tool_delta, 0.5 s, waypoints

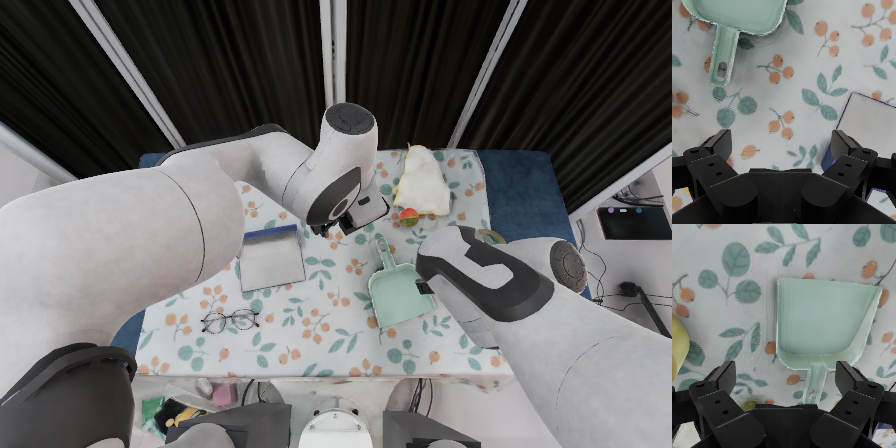R 192 763 205, -28 93 21, -89 -18 -41, 85. L -8 727 313, -5 100 -6, -86 -7 -50, 85. Camera 871, -3 92 40, 100 3 0

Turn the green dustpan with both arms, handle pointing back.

R500500500500500500500 L561422556506510525500
